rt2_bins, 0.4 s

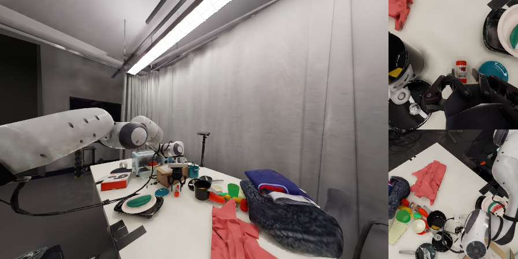R 643 194 28, -29 -31 -91, -74 67 1, 58. Camera 182 -409 480, 72 69 -3, 69 -72 2

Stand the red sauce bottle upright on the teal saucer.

0 128 128 128 128 128 128 91
